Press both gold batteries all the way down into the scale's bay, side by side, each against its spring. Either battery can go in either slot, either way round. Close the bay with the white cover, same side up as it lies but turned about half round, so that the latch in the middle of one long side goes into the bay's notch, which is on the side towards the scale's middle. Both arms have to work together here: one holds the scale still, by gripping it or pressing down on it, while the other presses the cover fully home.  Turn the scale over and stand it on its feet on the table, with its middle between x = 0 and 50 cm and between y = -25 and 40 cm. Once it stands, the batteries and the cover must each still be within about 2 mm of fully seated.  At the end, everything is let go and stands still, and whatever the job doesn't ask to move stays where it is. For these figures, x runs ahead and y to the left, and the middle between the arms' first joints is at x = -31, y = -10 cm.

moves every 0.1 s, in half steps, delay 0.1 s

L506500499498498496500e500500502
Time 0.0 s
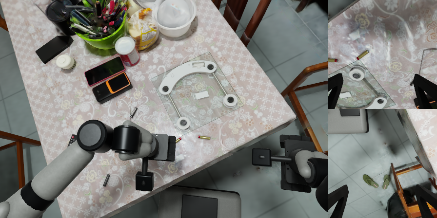C571 R569670260502600501512498599089e616582201 L478668271502600504400502507089e411612215

L522496502493492489500e503502506
L548492501486484477500e507504513
L573484507481474466500e512504519
L592474513474468458500e517502527
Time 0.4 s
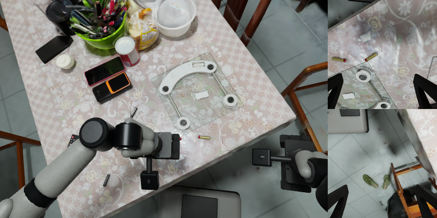C571 R569670260502600501512498599089e616582201 L484668270512599497401512500089e413613216

L604468520468462455500e521502534
L615462527465458453500e526500540
L620460533462454455500e530494545
L618468535458452464500e535490549
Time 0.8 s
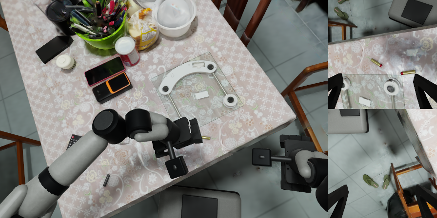C571 R569670260502600501512498599089e616582201 L505663273545587481414538467089e417613223

L610480538457450474500e541482552
L602498534460450484500e543476554
L585522532461452496500e547470554
L563544528467452509500e551464551
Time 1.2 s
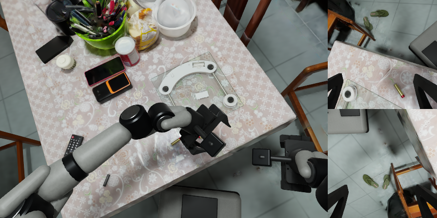C571 R569670260502600501512498599089e616582201 L526663278566571476439533428089e425610233

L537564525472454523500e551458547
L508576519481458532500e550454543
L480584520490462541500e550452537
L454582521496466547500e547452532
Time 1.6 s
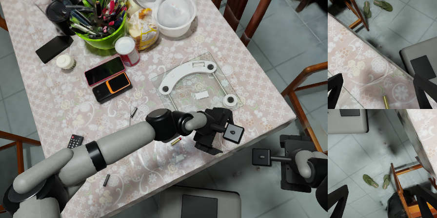C571 R569670260502600501512498599089e616582201 L532678280560578482461508408089e435603242

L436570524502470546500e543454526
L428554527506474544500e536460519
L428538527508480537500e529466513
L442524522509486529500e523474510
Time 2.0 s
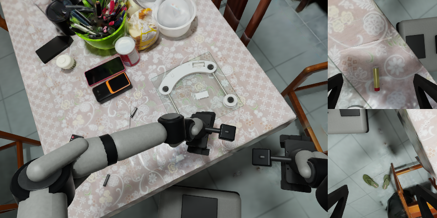C571 R569670260502600501512498599089e616582201 L519693284536593491479499402089e443595246

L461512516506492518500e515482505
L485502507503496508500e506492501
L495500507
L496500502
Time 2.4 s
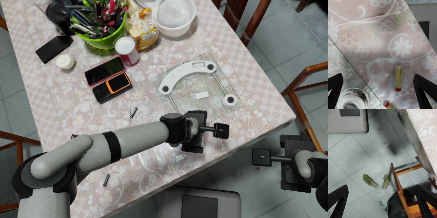C571 R569670260502600501512498599089e616582201 L513695286527596495484499401089e445592247

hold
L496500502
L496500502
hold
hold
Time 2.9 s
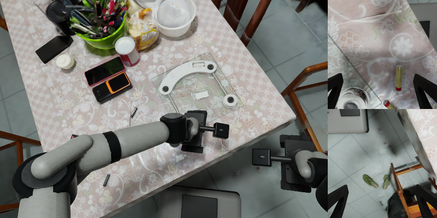C571 R569670260502600501512498599089e616582201 L513695286526596496484500401089e445592247

hold
hold
L485508491500500500460
L470516483500500500460
L461524474500500500460
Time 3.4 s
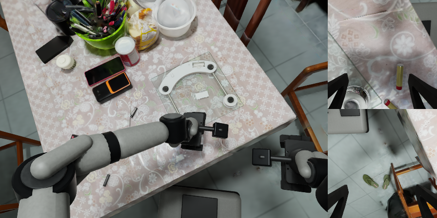C571 R569670260502600501512498599089e616582201 L511696286526597496485500401065e445592247

L469520475500500498477
L482512482500502498493
L486514483
L489512487
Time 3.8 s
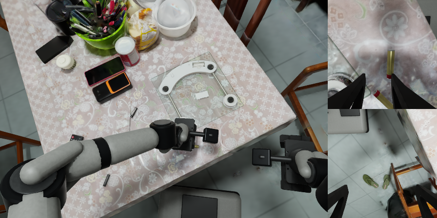C571 R569670260502600501512498599089e616582201 L505699283525597497486500401032e441592245

L489514485
L491512487
L495510488
L497508490
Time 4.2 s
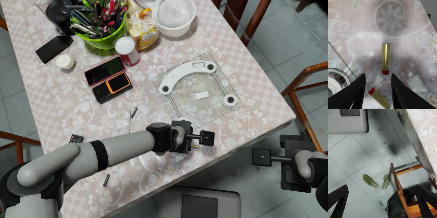C571 R569670260502600501512498599089e616582201 L502700281525597497486500401032e440592244

L497506490
L499510492
L503512494
L503512494
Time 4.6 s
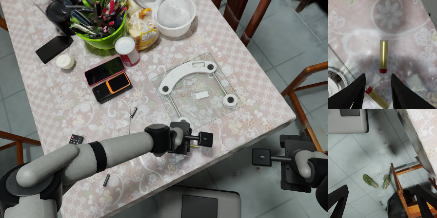C571 R569670260502600501512498599089e616582201 L501702280525597497486500401032e439592243

L504506496
L504504498
L504504498
L504504498
L502502498
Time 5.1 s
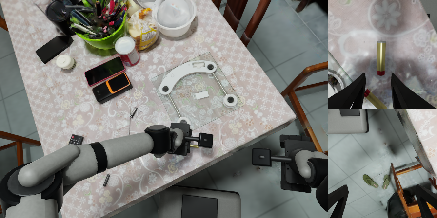C571 R569670260502600501512498599089e616582201 L501702280525597497486500401032e439593243

L502502498
hold
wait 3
L502504498500500500495
L501510494500500500495
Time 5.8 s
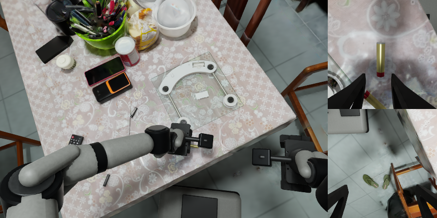C571 R569670260502600501512498599089e616582201 L502703280526597496485500401031e439593244

L501508494500500500493
L500504496
L500498502500500500490
L500498504500500500490
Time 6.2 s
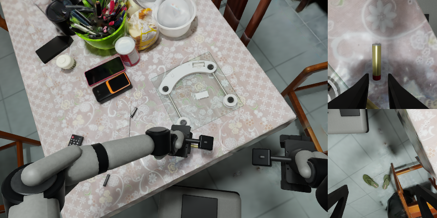C571 R569670260502600501512498599089e616582201 L502704279526597496485500401022e439594244

L500498504500500500490
L502498502500500500492
L502498500500500500494
L502498500500500500495
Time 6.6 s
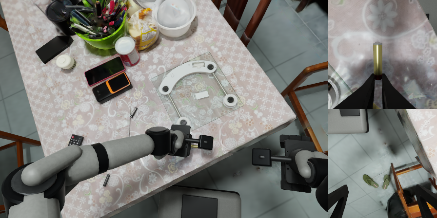C571 R569670260502600501512498599089e616582201 L502704279526597496485500401009e439594244

L500500500500500500495
L500500500500500500495
L500484500500500500505
L500468500
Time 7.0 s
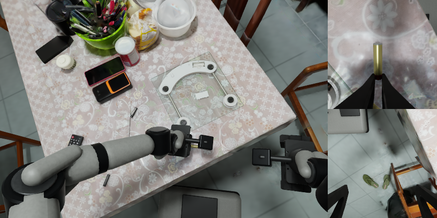C571 R569670260502600501512498599089e616582201 L502704279526597496485500401009e439593243

L476442498
L448424501
L428418503
L434416504
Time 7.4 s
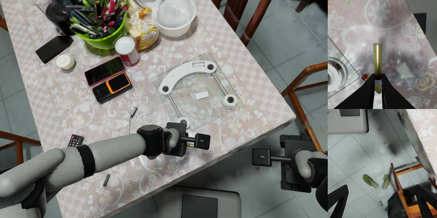C571 R569670260502600501512498599089e616582201 L497693279526597496484500401009e435585240

L462448500
L484480500
L501500492
L503502490
